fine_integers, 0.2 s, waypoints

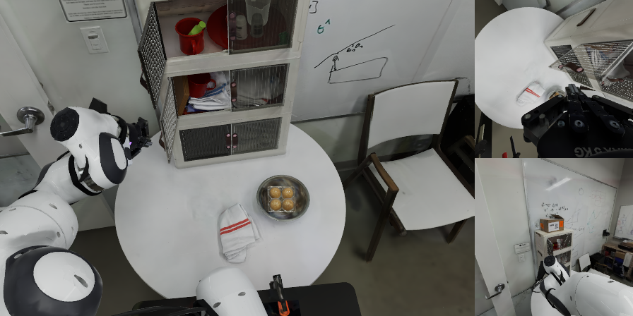R 555 211 507, 45 -29 -85, 68 -51 53, 0. Camera -118 18 1389, 56 -5 -83, -9 -100 0
55544,21147,50700,23465,11879,3817,33

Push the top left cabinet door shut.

57535,22187,51214,23668,12052,3145,19
